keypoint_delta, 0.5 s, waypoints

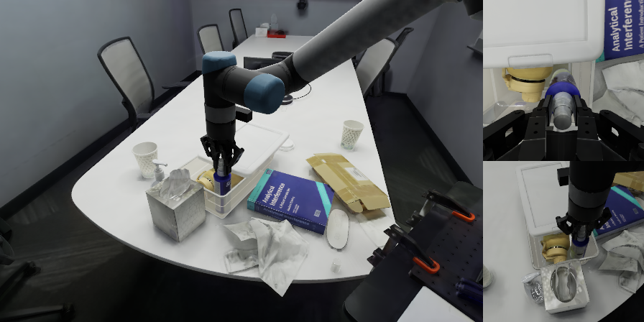R -45 435 589, 0 100 0, 82 0 -57, 25. Camera 602, 1 57 82, 100 -2 0

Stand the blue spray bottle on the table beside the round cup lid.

R502388502521501487479501516
